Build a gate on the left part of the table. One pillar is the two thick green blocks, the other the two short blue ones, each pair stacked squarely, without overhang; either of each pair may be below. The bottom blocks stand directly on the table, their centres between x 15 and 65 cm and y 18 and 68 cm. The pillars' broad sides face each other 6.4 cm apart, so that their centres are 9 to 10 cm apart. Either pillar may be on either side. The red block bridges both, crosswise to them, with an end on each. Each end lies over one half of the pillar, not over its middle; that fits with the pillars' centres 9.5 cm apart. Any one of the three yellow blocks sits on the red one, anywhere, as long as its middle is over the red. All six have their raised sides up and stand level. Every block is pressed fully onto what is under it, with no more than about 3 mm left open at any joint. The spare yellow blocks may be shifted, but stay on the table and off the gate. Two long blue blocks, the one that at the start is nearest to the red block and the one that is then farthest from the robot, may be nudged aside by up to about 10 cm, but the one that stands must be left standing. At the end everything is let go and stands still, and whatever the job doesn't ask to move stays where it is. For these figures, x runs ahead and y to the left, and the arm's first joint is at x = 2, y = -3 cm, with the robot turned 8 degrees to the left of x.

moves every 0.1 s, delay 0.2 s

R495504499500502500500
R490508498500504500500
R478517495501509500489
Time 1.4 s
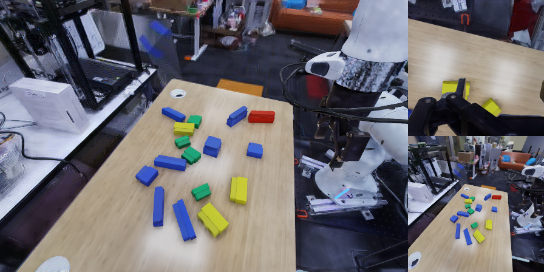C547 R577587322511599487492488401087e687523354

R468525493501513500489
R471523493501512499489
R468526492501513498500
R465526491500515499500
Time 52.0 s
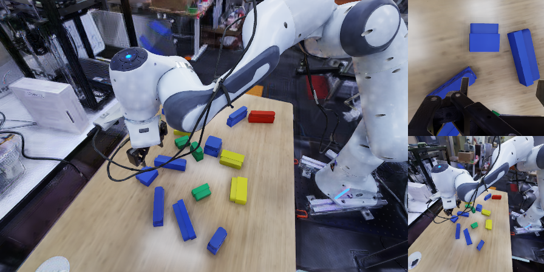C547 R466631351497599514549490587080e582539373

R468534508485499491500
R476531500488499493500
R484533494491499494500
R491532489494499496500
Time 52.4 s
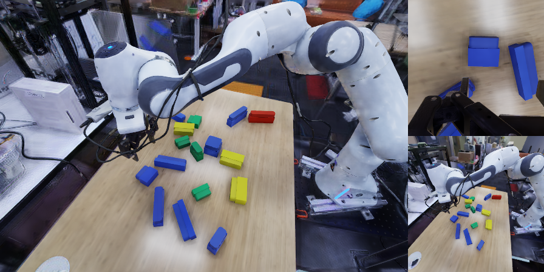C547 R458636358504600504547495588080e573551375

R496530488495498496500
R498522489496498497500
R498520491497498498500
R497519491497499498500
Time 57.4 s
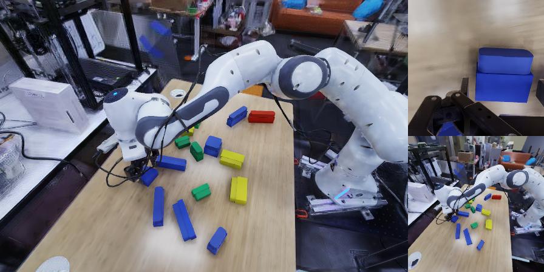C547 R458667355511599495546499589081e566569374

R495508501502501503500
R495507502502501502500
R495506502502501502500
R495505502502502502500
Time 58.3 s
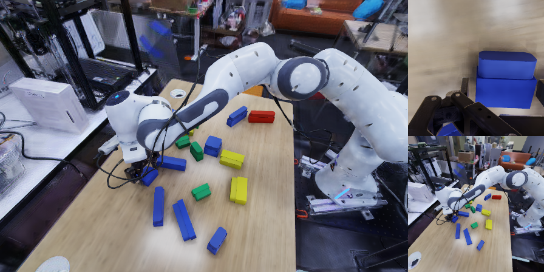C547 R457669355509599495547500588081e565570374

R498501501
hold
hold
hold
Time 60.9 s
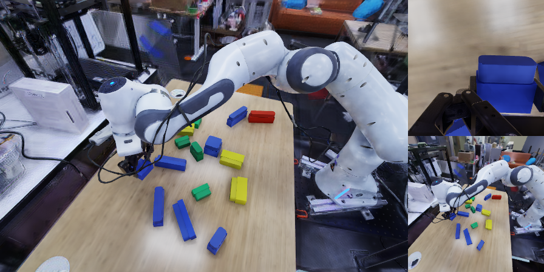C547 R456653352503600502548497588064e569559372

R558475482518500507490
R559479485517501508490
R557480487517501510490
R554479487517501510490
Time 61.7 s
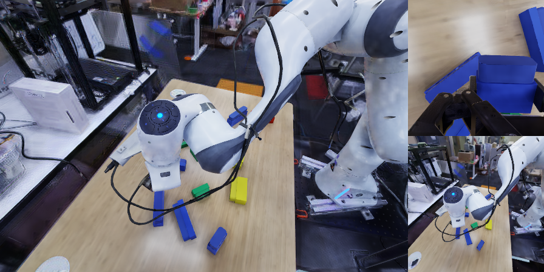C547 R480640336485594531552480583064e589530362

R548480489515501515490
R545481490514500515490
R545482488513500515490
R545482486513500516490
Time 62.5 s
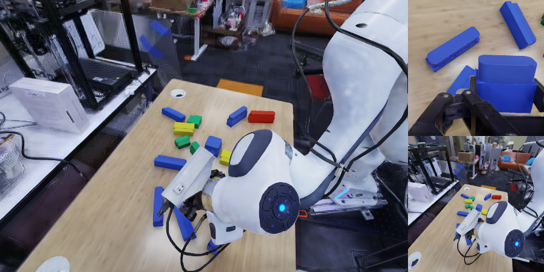C547 R502635321459575551557477579064e607518349

R540486483512500518490
R540487482511500518490
R537488484510500518490
R538489484510499519490
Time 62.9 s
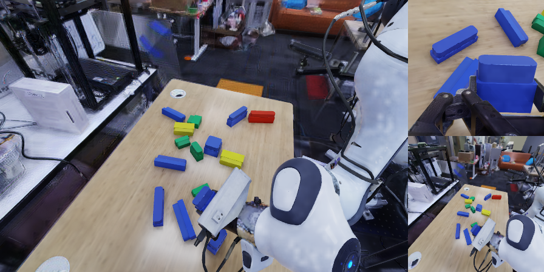C547 R512634314449564557560479577064e611516344

R538491483510498520490
R535493485509498518490
R536498485508498518490
R537502485508498519490
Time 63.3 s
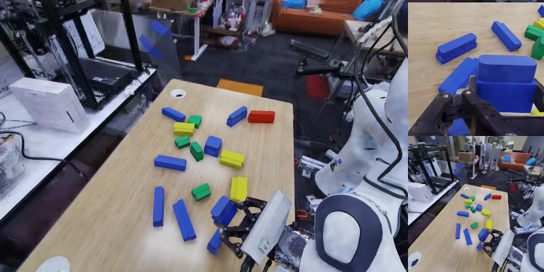C547 R525632305435546561562485577064e613517339

R532503488507498517490
R535507489507497517490
R537509489507496519490
R529507494506497515490
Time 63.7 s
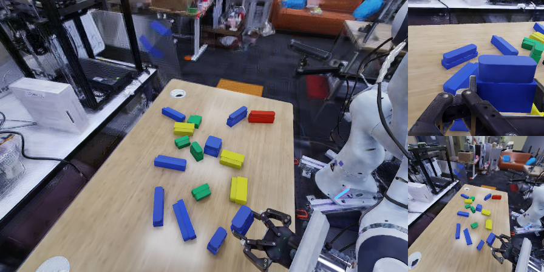C547 R536632300426530560561492579064e610520333

R527513495505497513490
R523517498505498512490
R515522502504499510490
R510526503504500507490
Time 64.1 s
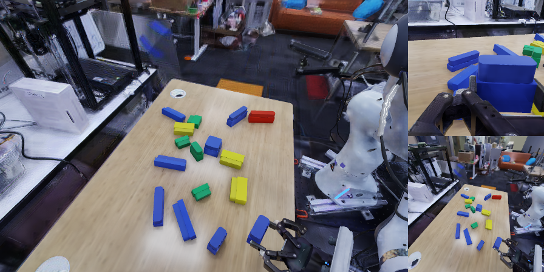C547 R545635296420517558558499581064e605526325

R505525503504501505490
R500521503503502503490
R498516502503502502490
R498512502502502502490
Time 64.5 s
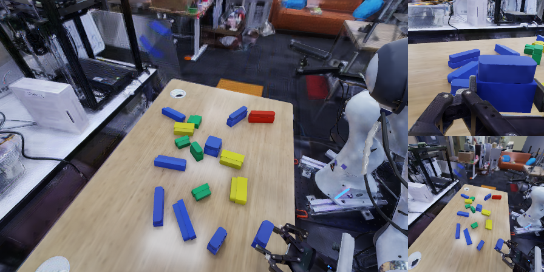C547 R548643296418512556557501582064e599532319

R498508503502502502490
R499506503503502502490
R499505503503502502490
R500506503503502502490
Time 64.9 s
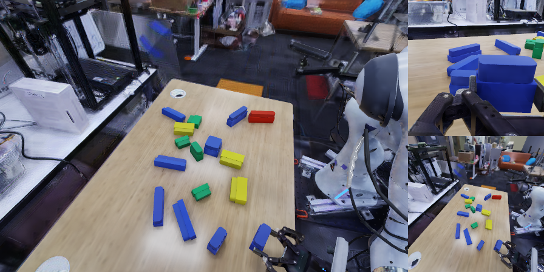C547 R548648296419512557557501582064e596536317

R500505503503501502490
R499502503503501502490
R499500504503501502490
R499497504502502502490
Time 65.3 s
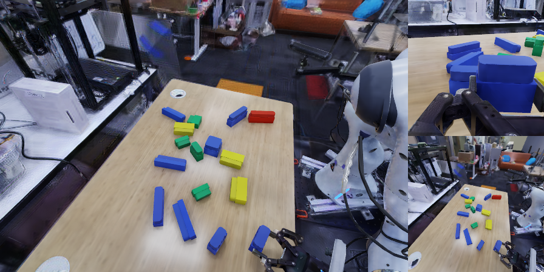C547 R548650296419512557557501582064e595538315

R499496504502502502490
R499496504503501502490
R500496504503501502490
R500498504
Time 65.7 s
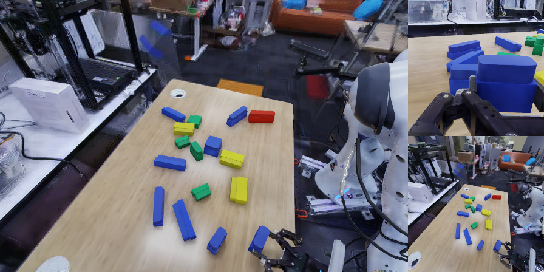C547 R548650296419511557558501582064e595539315

R501499502
hold
hold
hold
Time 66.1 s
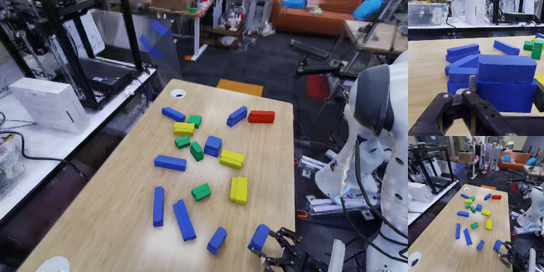C547 R548650297419509558558500582064e595539315

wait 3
R497499501
R494499502
R485499503
R478499503
R471499503500500499490
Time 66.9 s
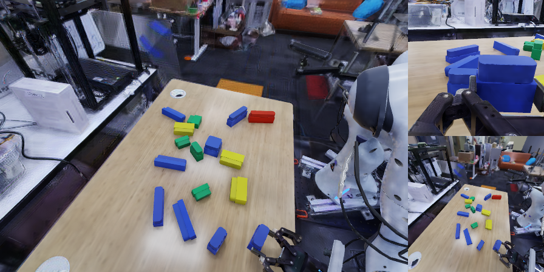C547 R547650297419508558559500581064e594540314

R466499503
R464501503499500497490
R463501503499499496490
R463500503499499496490
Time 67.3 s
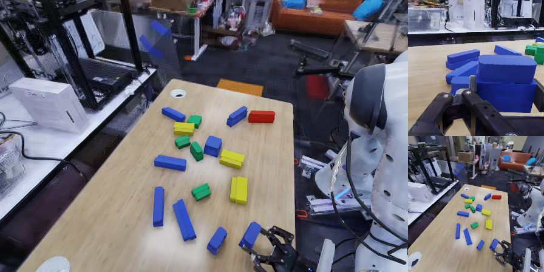C547 R540649298420506559560501580064e593540315

R464499502500499496490
R474499501500498497490
R476499500500498497490
R478499500499498497490
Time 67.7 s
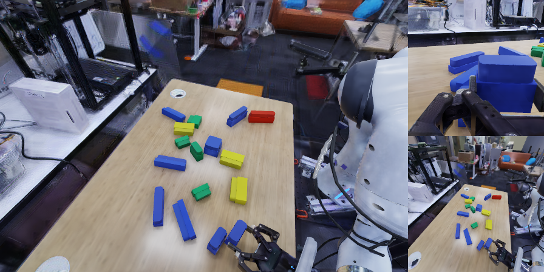C547 R529649300421507561561501579064e591540318

R478500500499498497490
R482500500499498497490
R483500500500498497490
R485501499500497497490
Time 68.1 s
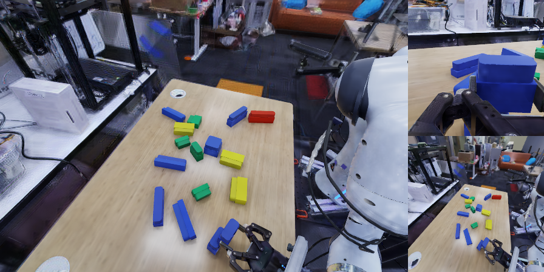C547 R525648300421507561561501579064e590541319

R485502499500497497490
R485503499500498497490
R486505500499498496490
R488507499499498496490
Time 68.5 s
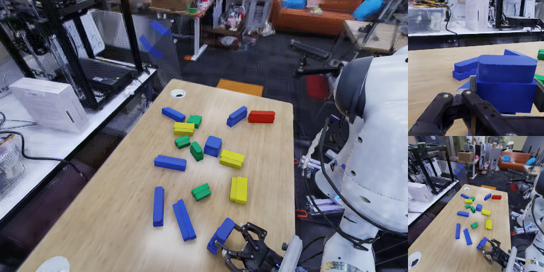C547 R523648300421507561561501579064e590541319

R490508499499498497490
R492507499500498497490
R494507498500498497490
R494506497500498497490
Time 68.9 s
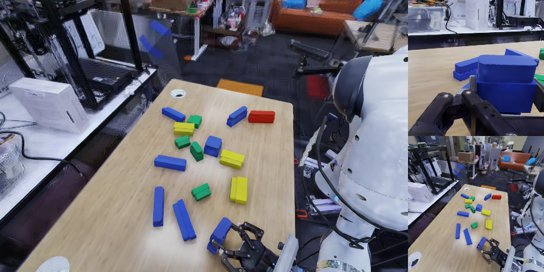C547 R521649301421507561561501579064e589541319

R494505497500498497490
R494504497500498497490
R494504497500497497490
R495503499500498498490
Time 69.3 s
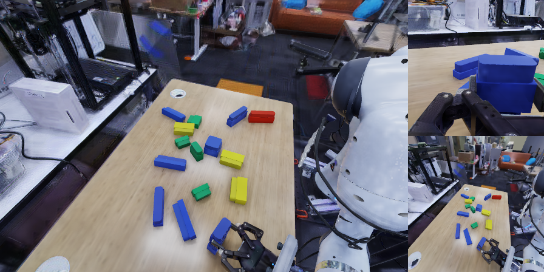C547 R521649301421508561561500579064e589541319

R496502500
R498501501
hold
hold
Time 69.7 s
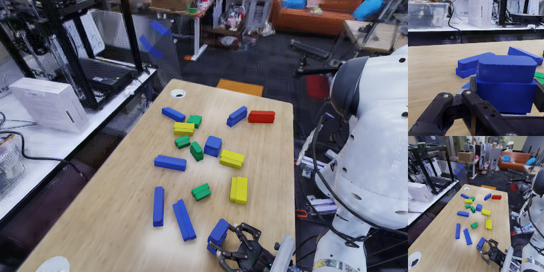C547 R519650300420509560560499580064e588541320

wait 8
R501501501
R501503501
R501504501
R501505501
R500505500
R500505500
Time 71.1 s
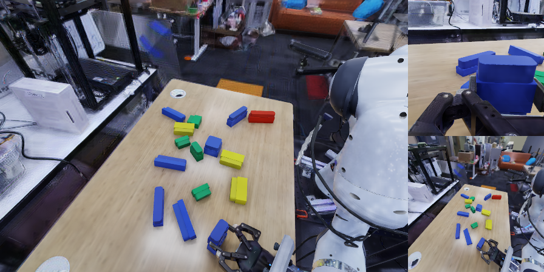C547 R519651300420510559559499580064e588542320

R499505500
R499505500
R499507501
R499508501
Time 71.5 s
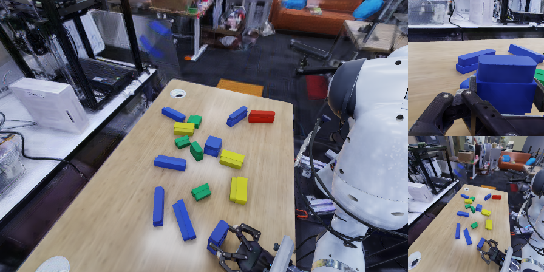C547 R519652300420510559559498581064e588542320

R499510501
R498509501
R497508500
R497507500498501502490
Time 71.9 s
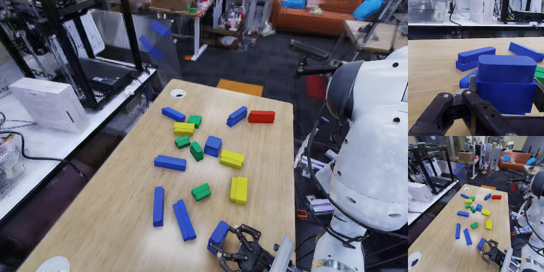C547 R520654300420510559559497581064e587543319

R497507500498501502490
R498509501498501503490
R498510501498501503490
R498510500499501503490
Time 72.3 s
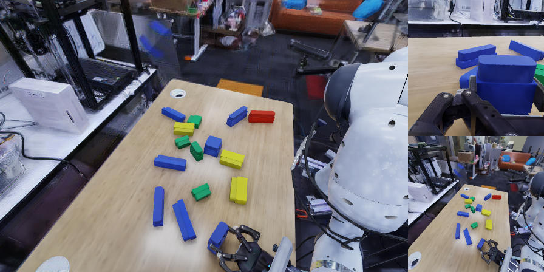C547 R520655300420511559559497581064e586544319

R498509500
R499509500
R499509500
R499509501
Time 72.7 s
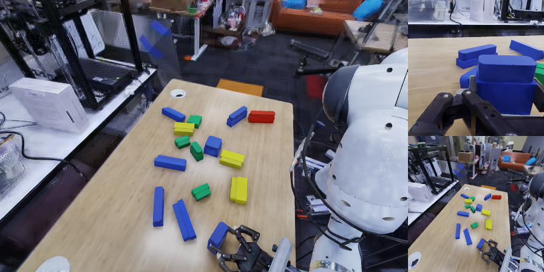C547 R520656300420510559559498581064e586545319

R499509501
R499509501
R500509502
R500500500
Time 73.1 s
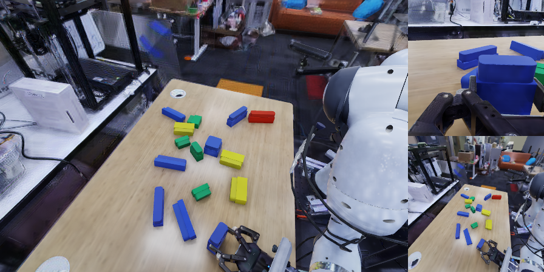C547 R519656300419509559559499581064e586545318

hold
hold
hold
R501502500
R501504500
R501505500
R501507501
R500500500500500500490
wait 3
R500496500
R500492501
R500488501
R500484502
R500480502
R501476503500501499490
R501476503
R501477503
R502478503
R502480503
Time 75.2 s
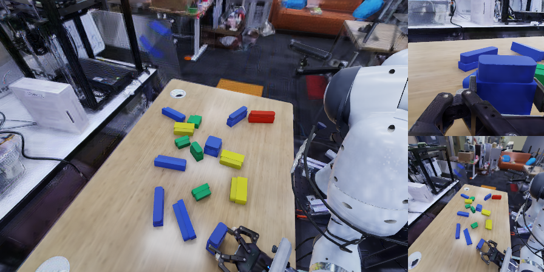C547 R519654299419508558559500581064e587545318

R503481504
R503481504
R503482504
R503483503
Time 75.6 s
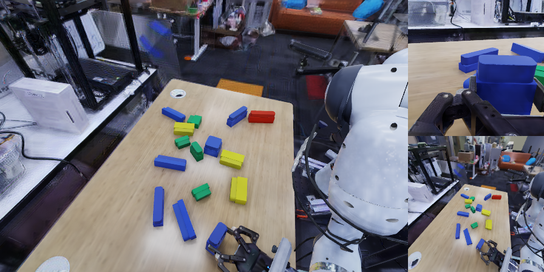C547 R518654299420509559559499581064e587543319

R502487502
R501492502
R500498501
R499502501
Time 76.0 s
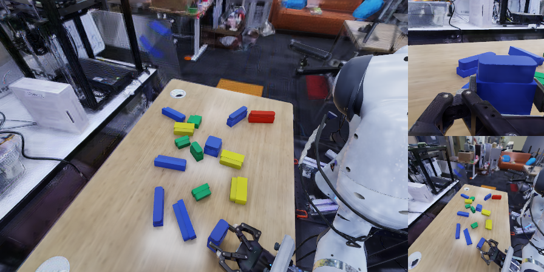C547 R519649300420509559559499581064e590540320

R499504500
R499503499
R499503498
R499503498
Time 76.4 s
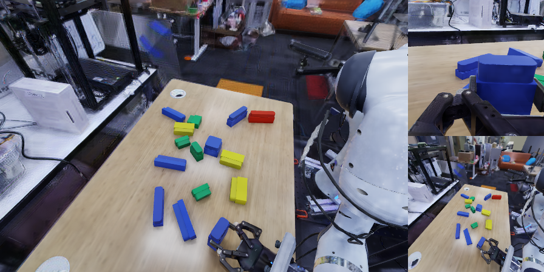C547 R519649300420510559559499581064e590539320

R499503498
R499503498
R499503498
R499503498
R499503498
R498502498
R498502498
R498501499
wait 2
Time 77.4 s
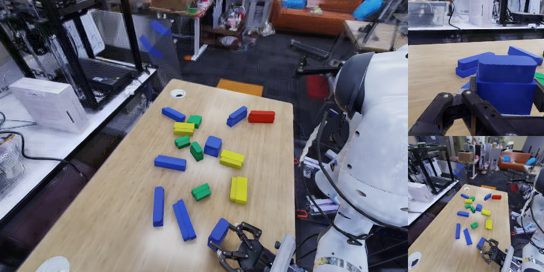C547 R519650300420510559559499580064e590540320

hold
R500498501
R500498501
R500499501
R500501500
R500503500
R500504500
R499505500
R498506499
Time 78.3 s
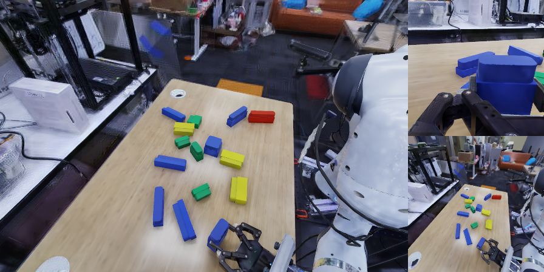C547 R519650300420510560560499580064e589541320

R498506499
R497506499
R497505499
R497505498
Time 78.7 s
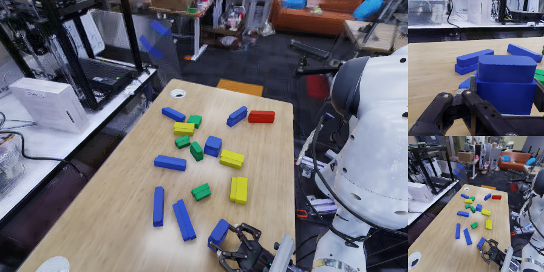C547 R520652301421510560560499580064e588542320

R497505498
R498505498
R498506498
R498506497
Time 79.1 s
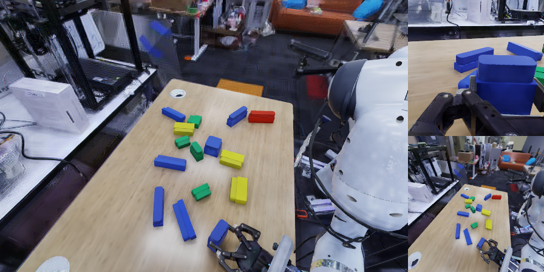C547 R519653301421511560560499580064e588543319

R497506497
R497506497
R498506497
R498506496
